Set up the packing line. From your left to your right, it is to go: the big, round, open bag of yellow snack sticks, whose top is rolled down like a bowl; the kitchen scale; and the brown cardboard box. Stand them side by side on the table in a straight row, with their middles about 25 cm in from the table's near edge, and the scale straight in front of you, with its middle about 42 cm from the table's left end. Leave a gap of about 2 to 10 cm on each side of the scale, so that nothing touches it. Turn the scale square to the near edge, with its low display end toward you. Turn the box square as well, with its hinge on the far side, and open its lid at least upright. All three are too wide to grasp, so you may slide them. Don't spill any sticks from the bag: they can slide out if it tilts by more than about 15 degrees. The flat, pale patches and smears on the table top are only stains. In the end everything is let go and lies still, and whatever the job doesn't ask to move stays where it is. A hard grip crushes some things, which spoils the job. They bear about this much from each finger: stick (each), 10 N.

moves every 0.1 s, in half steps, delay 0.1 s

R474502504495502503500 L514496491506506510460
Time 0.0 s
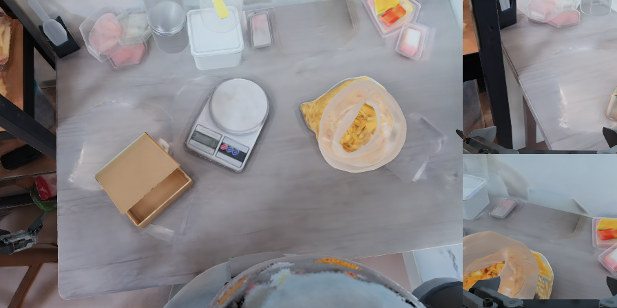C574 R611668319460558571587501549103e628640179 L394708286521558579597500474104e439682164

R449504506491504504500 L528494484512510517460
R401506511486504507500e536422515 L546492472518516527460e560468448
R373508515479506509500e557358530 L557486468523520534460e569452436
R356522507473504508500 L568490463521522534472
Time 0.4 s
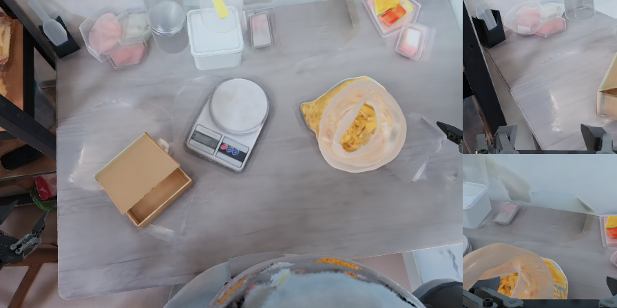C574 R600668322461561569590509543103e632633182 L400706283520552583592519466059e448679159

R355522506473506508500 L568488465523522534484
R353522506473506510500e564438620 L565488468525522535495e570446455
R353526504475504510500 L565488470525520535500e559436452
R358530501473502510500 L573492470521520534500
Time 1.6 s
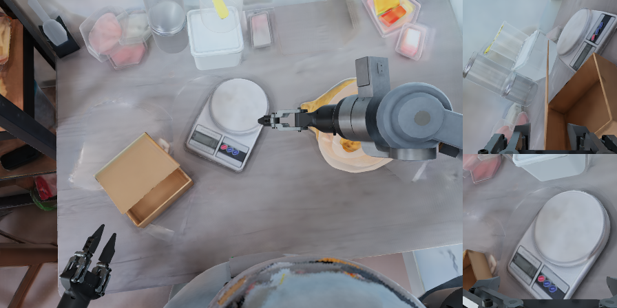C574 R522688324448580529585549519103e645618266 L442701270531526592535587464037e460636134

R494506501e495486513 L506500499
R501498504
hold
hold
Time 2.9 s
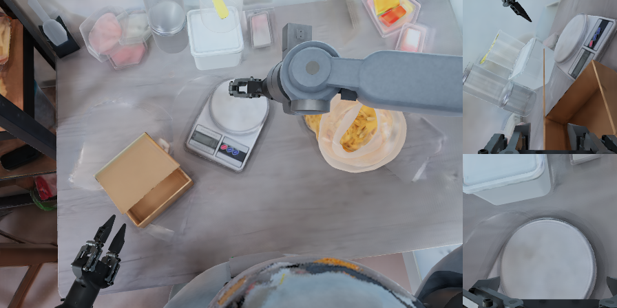C574 R512705348481593531598521498103e615619304 L445702276532525591532588464037e446634135

R484566583496518474500 L510506519
R492564570498514483500 L509504521
R501568556499510487500 L509504523e464508512
R501568549499508487500 L509504523e460506513
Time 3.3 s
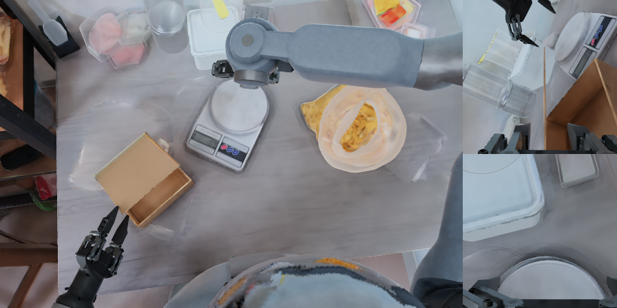C574 R508718363499595530599505487103e594622316 L446703280533525591532588464037e437634137

R502562533498506491500 L510504519
R501554521 L508504518
R504548511 L506502516
R503544503 L505502512
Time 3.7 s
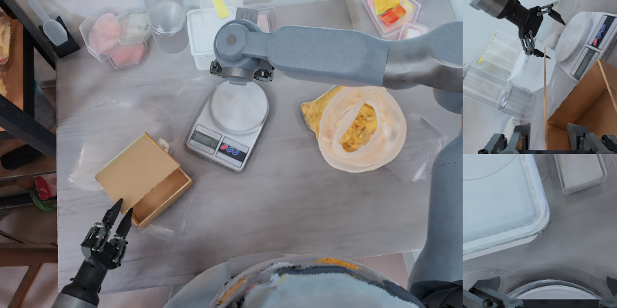C574 R508729369504595529599501484103e586627318 L448704284533525591532588464037e432637139

R502526500 L502500507e485498505
R502510499 Le485494505
hold
hold
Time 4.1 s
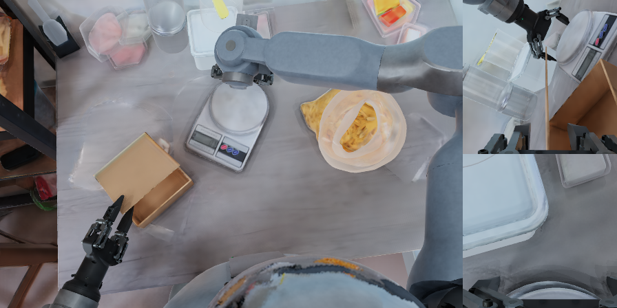C574 R508733369505596529599500484103e585630318 L448704286533525591532588464037e430637140

hold
L500500498500500500462
L500500498500500500462
L502500500500500500473
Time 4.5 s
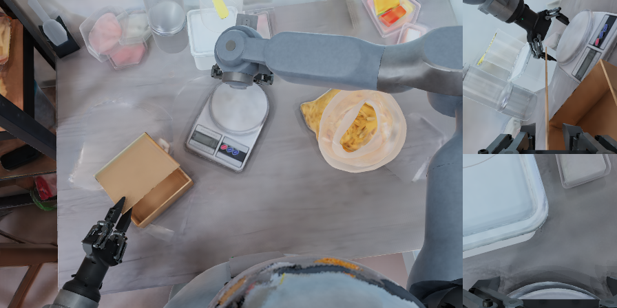C574 R508733369505596529599500484103e585630318 L448704285533525591532588464018e430637140

L502500500500500500492
hold
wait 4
R498500491 L488488505492500492497
R496500483 L477476509483500484497
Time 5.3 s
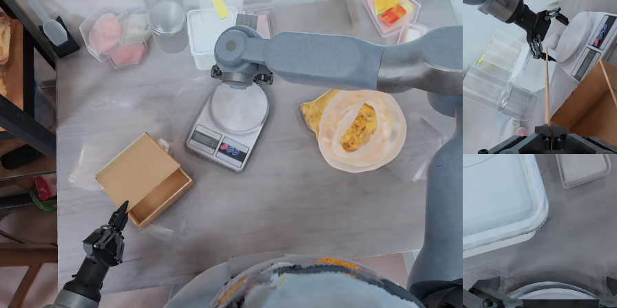C574 R508733369505596529599500484103e585630318 L448704286533525591534587463003e428636140

R494500474500496498500 L466464514474502479497
R494500472500492498500 L458456521467504474497
R491500467498488500500 L455456526466504471497
R486502462496484501500 L454460528466504471497
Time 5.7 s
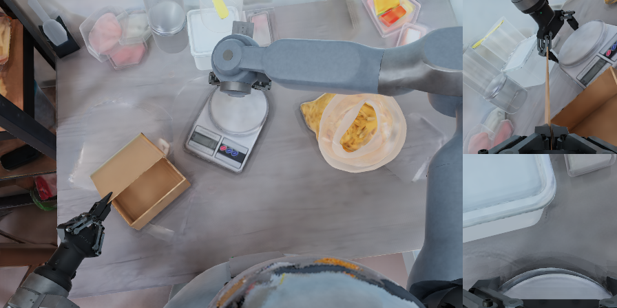C574 R507733365504595530599500488103e585630318 L441696289540536584549569447003e415627146

R484502453496480501500 L453466532466502471497
R484502445496480499500e504482501 L448470537463502473497
R484504439496478499500e501480502 L443476540463502473497
R483504432496476499500 L438480543466502471497
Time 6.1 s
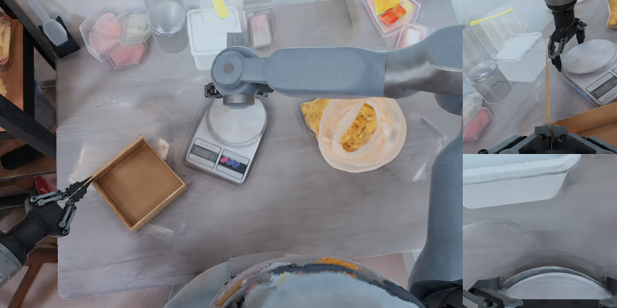C574 R503732357500596529600500500104e586628318 L433689295552546572561540431003e399621158

R486506429494476499500 L438486545466500471497
R492506430494478499500 L435490548464498471497
R494508429494480499500 L435496550464498471497
R494508429494480499500 L432500552464498471497
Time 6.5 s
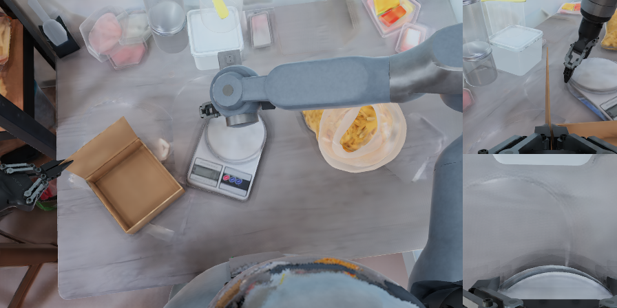C574 R500732346496596527599500516104e587626318 L424686303564550558564505424003e386620176

R496508429494480499500 L433506550464498471497
R498506430494480499500 L435510550466498471497
R498506430494482499500e495482503 L446514538472496479497
R498506430495482497500e491480504 L456516529479496485497
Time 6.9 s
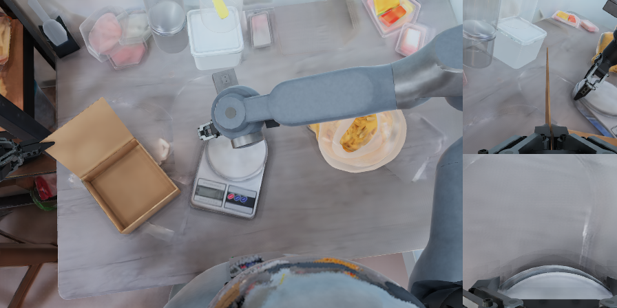C574 R498732334493597525596500528104e588625318 L414686312575548544561472426003e376619197

R498504430495482497500 L476510513490498491497
R499504428494484499500 L488506505
R502504431494486499500
R504504433496490499500
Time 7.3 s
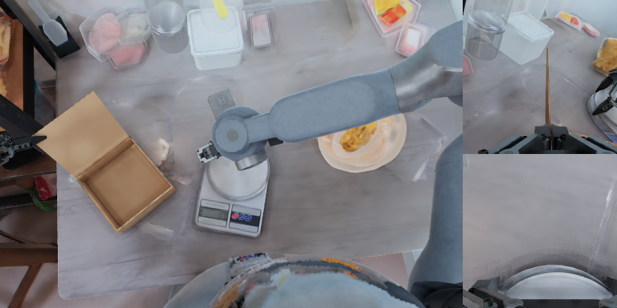C574 R498732322491597522592500539104e586623318 L409687315577547542560465429003e375618204

R505504446497494497500
R505506452e487492503
R505504472e491490504
R504504484
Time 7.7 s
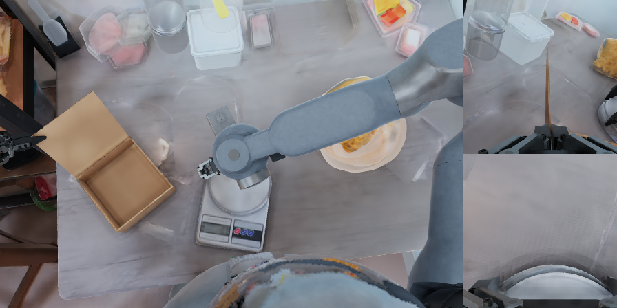C574 R498732314491597521591499542104e585623319 L409687315577547542561464429003e375618204

R504504493
R504504493
R504504493
R504504493
R504504493
R504502493
R491502494498510500500 L500500500500500500537
R476504496498520500500 L500500500500500500537
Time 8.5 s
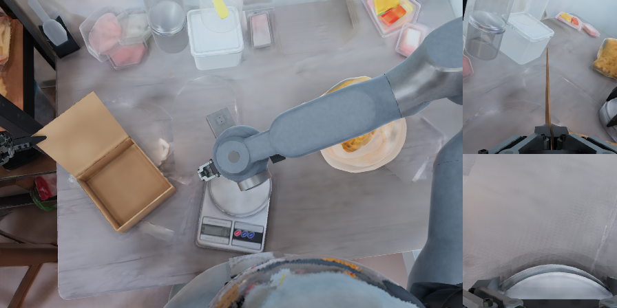C574 R498732313492598520591499541104e584622319 L409687315577547542561464429005e375618204

R463502499500524502500 L495494497500500500530
R462500505500524502500 L489490493500500500512
R464500506500524502500 L478484491
R463500508500524500500 L472480489
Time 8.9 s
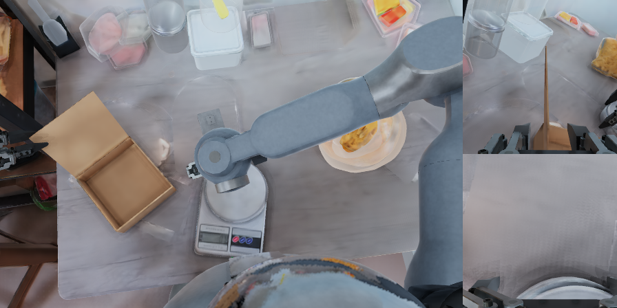C574 R492733313495598521597499526104e578626320 L408687314578547542560464429038e375618203

R479486511500514500500 L466478488
R493472519 L464476485
R510442527506492501500 L472478481
R515418522509482504500 L483482477501498502500
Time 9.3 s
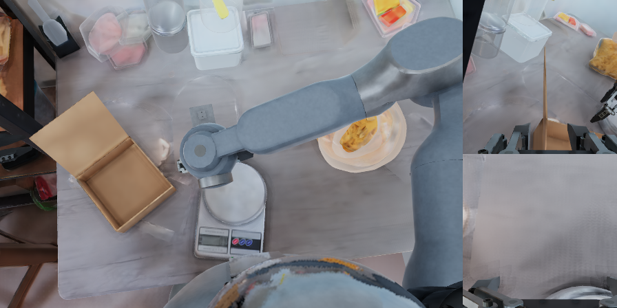C574 R489729314497598521598499519104e575625320 L402683310578547542560464429038e375619200

R526390519513472505500 L501488471505500505500
R539376518515464506500 L518492467506502508500
R562380523515462508500 L533500465506502510500
R583394524512462509500 L544504463506502510500
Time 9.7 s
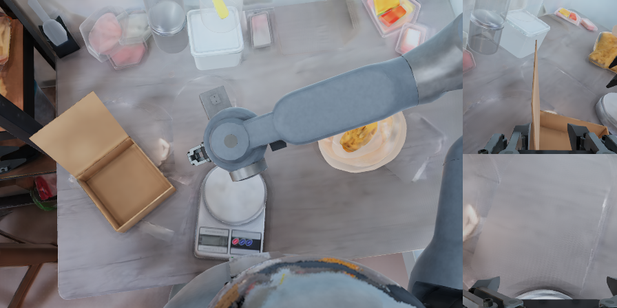C574 R496709318489596526592500540104e590611316 L402682304575550543562468428038e378620192

R599408524511464507500 L552510461506502508500
R603414525511464507500 L554512464506502508500
R607418526510466509500 L555518466506502510500
R608420528510466509500e608372332 L557524466504502509500
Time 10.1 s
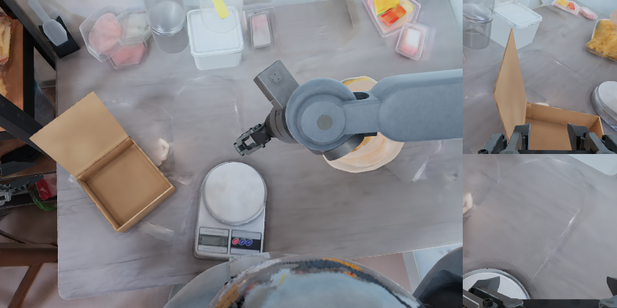C574 R516691321476593527576501564104e621600298 L410685296571553545564476427038e383621180

R615432527511468507500e554304317 L559526467504502507500
R644432536511462505500e534310296 L559528469504502507500
R676444538509462506500e554396293 L557528466504502507500e522490466
R696454541506460508500e569478305 L559526469504504507500
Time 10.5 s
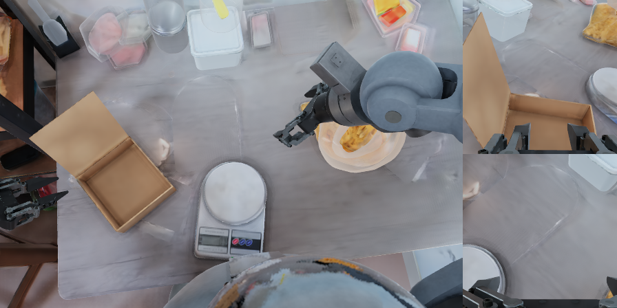C574 R531682325466590525561501579104e634582273 L421691290568556547566482427038e388621172

R708472535502458507500e565520332 L557528466504502507500
R711488530501458506500e543520372 L557526468504502507500
R713498528501458504500e525512413 L557526466504502507500
R709502529501462502500e516514450 L559524469504502507500
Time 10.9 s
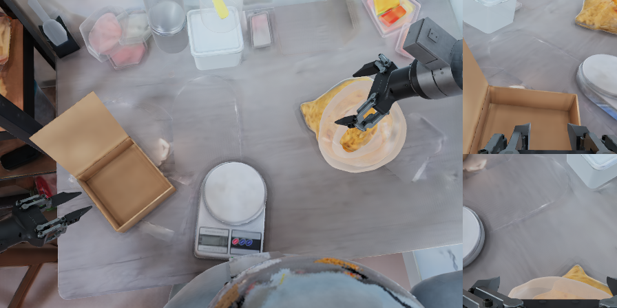C574 R559677330455587517538501593104e641579250 L431697284565559549566489426038e392619165

R680514537503470503500 L556526470504502507500
R648522542507472506500 L556526472504502507500
R619560535502472507500 L550526479503502505500
R601590534502476507500 L546526488503502505500
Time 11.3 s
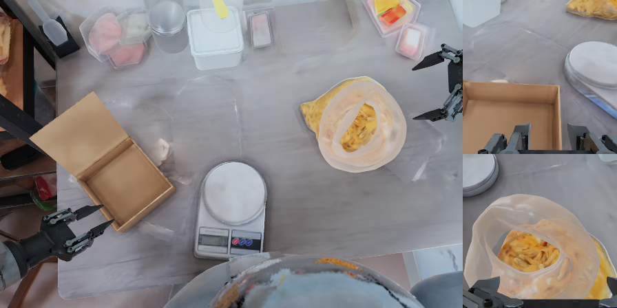C574 R591681334448585505511501599104e644585248 L440703278561561550566495425038e396618160

R573616523501478506500 L537528501e497512505
R559626520501480504500 L536528504501502502500e489514512
R536614513500486502500 L527528515
R525600508498492500500 L527528517501500502500
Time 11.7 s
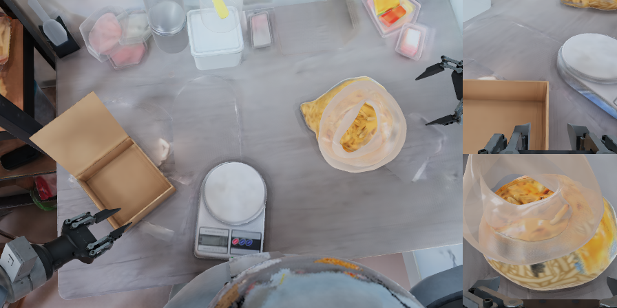C574 R603703338444583497494500600104e644596263 L447709278560562550566498425038e395619162

R507588504 L521526517
R500586502e489534538 L519522515502500500500
R496568501e494534523 L512516511
R498552501 L508512508
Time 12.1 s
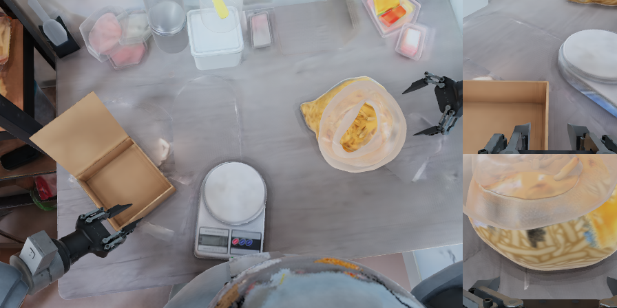C574 R603721338444582494491501600104e640600275 L451714281559562551566499425038e390620167

R501526504 L502506507
R503508505 L501500504
R504498509
R502498507
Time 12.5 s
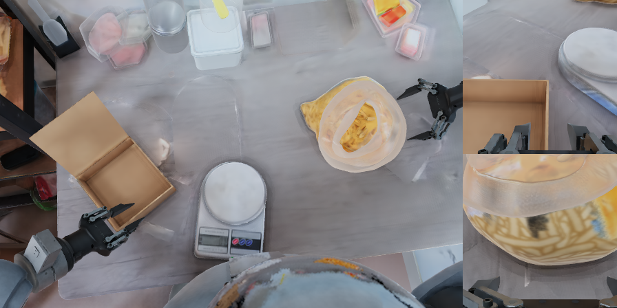C574 R603726338444583494491501600104e639603277 L452715282559562551566499425038e389621169

R502498507
R502498507
R503498505
hold
hold
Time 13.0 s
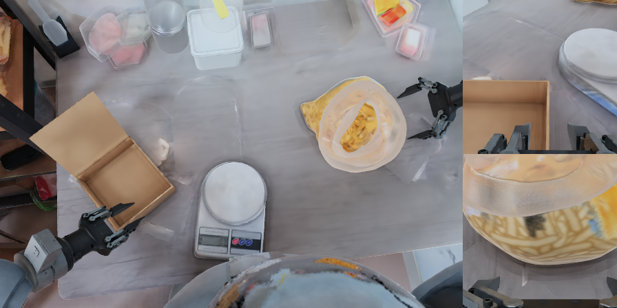C574 R603726338444583495491501600104e639603277 L452715282559562551566500425038e389621169

hold
R486500507500498500500 L502506500
R471500510500494500500 L502512500
R461500507 L504520499
R463500501 L504526501
R465502494e506506493 L504528501
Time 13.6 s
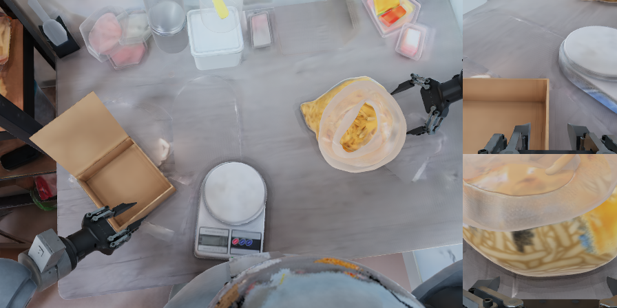C574 R599726340444583494489500599104e638603279 L453718282559562552566500425038e388621172

R463500493e509506488 L503526503
R450498486500506502500 L505526503
R440498484500512502500 L505526505
R430498481499512504500 L505524503
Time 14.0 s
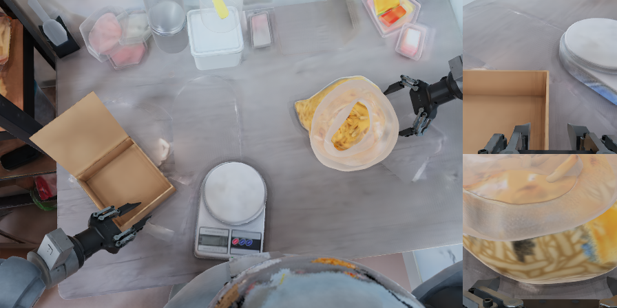C574 R592726340445583496493500600104e639603277 L454723283559562551566500425038e384621177

R429498479499512504500 L503522503
R430498481498510501500 L503518503
R430498483498508501500 L501514502
R441498488 L500506500
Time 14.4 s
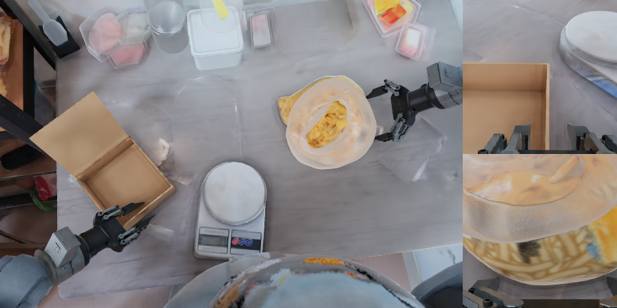C574 R580727338445583501502500600104e640602274 L455727284559562551566500425038e382622182

R453496491
R475498494
R487500493e503504497
R493500494e503506495
